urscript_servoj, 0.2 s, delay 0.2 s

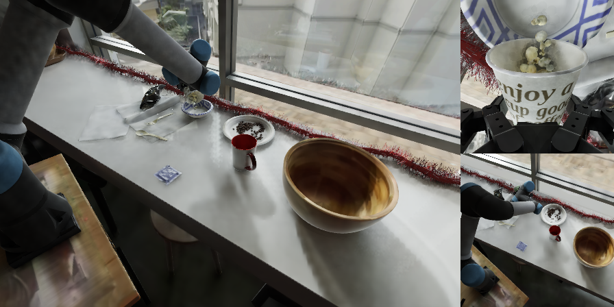R joints -176 -47 92 -148 -54 113, 692 326 98, 15 60 -78, -97 25 0, 72. Camera 145 -541 589, 51 54 -67, 74 -67 2
servoj([-3.0758, -0.8277, 1.6036, -2.5899, -0.9369, 1.9761])
rq_move(39)

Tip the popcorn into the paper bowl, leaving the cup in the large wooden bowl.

servoj([-3.1824, -0.8094, 1.7181, -2.7867, -0.6393, 1.9468])
